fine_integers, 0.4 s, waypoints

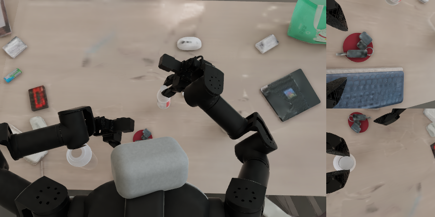R 493 -35 190, 9 49 -87, 98 -18 0, 28. L 306 95 72, 0 -50 -87, -100 0 0, 92. Camera 11 -37 1274, 34 0 -94, 2 -100 0
49291,-3491,19049,-21092,-17600,-5621,2768,30646,9460,7183,19319,-19257,5128,9240

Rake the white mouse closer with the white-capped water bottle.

50014,-3350,19578,-21032,-17682,-5914,0,30670,9472,7183,19319,-19273,5137,9240
